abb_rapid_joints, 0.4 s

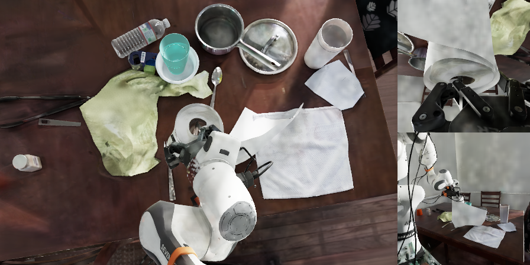R joints 77 -13 -58 -154 27 188 -40, 525 163 283, 56 31 -77, -49 87 0, 61. Camera 371 123 1195, 17 1 -99, 6 -100 0
MoveAbsJ [77.4,-13.4,-57.6,-154.4,27.2,187.8,-39.9], vmax, fine, tool0;
g_MoveTo 61.4;

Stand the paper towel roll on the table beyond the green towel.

MoveAbsJ [77.4,-14.0,-57.9,-154.2,27.1,187.2,-40.0], vmax, fine, tool0;
g_MoveTo 22.3;
